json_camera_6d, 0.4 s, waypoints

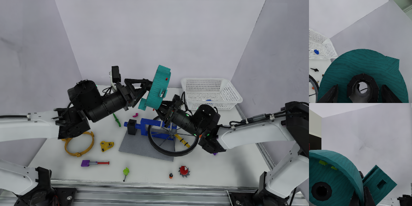R 0 -1 552, -84 -51 19, -30 73 61, 8. L -35 -54 504, 82 -46 36, 22 -33 -92, 54. Camera 666, 2 -75 -66
{"right": {"position": [0.000, -0.001, 0.552], "rotation": [0.453, -0.454, 0.767, -0.305, 0.730, 0.612], "gripper": 0.008}, "left": {"position": [-0.035, -0.054, 0.504], "rotation": [-0.536, -0.827, 0.168, 0.217, -0.327, -0.920], "gripper": 0.054}}

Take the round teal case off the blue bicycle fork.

{"right": {"position": [0.000, -0.001, 0.553], "rotation": [0.453, -0.454, 0.767, -0.306, 0.729, 0.612], "gripper": 0.000}, "left": {"position": [-0.031, -0.062, 0.504], "rotation": [-0.541, -0.825, 0.165, 0.196, -0.315, -0.929], "gripper": 0.053}}
